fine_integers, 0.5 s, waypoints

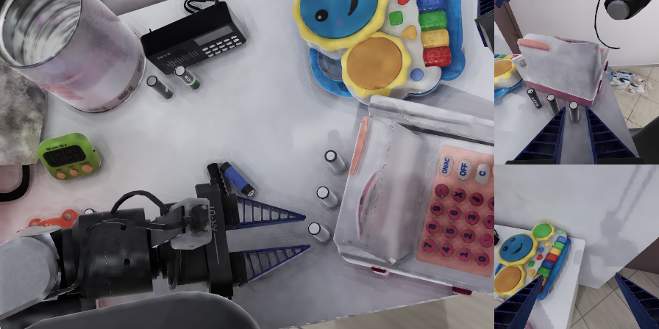R 436 -326 152, 78 20 -59, 25 -97 0, 103. L 255 -40 57, -2 -93 -36, -100 3 -1, 30. Camera 93 -200 835, 30 24 -92, -16 -94 -30
43560,-32574,15167,-26799,-3365,-13639,10340,25542,-3991,5703,14451,-15002,10054,2989

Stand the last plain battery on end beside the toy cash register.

43560,-32574,15167,-26799,-3365,-13639,10340,26711,-2116,8479,13495,-17633,9710,3048
